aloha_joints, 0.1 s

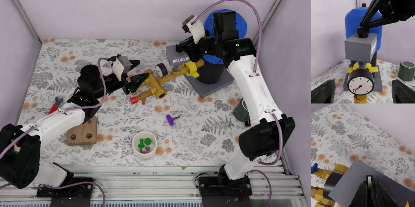R joints 14 95 104 -48 -28 -22, 420 -121 346, 55 62 -56, 75 -66 2, 6. L joints -29 81 48 34 30 -1, 342 22 308, 52 -85 1, -85 -52 1, 60. Camera -161 4 956, 49 -4 -87, -1 -100 4
[-0.500, 1.420, 0.837, 0.600, 0.528, -0.011, 0.64, 0.253, 1.662, 1.818, -0.836, -0.487, -0.389, 0.07]

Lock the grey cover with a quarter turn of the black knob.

[-0.500, 1.420, 0.837, 0.600, 0.528, -0.011, 0.65, 0.306, 1.597, 1.721, -0.734, -0.291, -0.230, 0.00]
